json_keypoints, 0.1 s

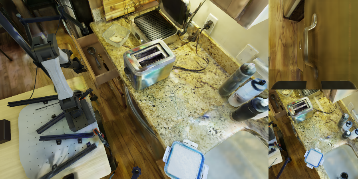R 147 351 -113, 45 34 -82, 87 2 49, 0. Camera 156 -398 826, 22 40 -89, 88 -48 0
{"arm": {"points": [92.5, 309.8, -14.3, 137.9, 350.6, -118.1, 155.4, 351.0, -108.4]}}

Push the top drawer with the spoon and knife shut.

{"arm": {"points": [93.1, 311.1, -13.2, 139.8, 352.2, -116.2, 157.2, 352.3, -106.4]}}
